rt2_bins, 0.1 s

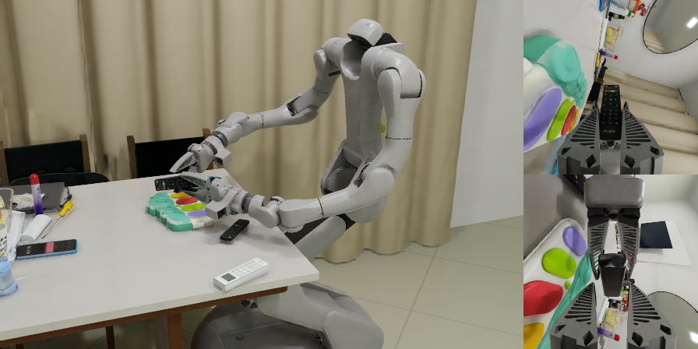R 585 -162 127, 75 61 -27, 15 24 96, 74. L 561 -135 125, 61 -79 9, 16 23 96, 52. Camera 969 1680 827, -33 -88 -34, -94 35 0

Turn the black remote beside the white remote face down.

0 129 129 128 128 128 128 112 128 128 128 128 128 128 159
